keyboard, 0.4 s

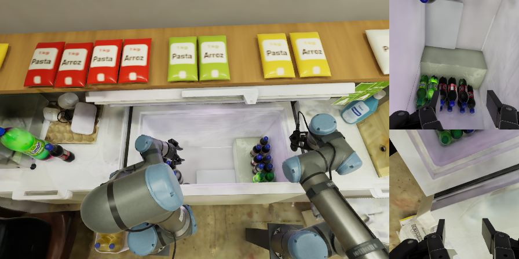R 491 949 260, 31 94 -11, 34 0 94, 46. L -103 1140 336, 45 89 9, -18 -1 98, 56. Camera 1634, -3 92 39, 100 3 0

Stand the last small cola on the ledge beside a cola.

L> a105 r52 s14 q17 l1 x1
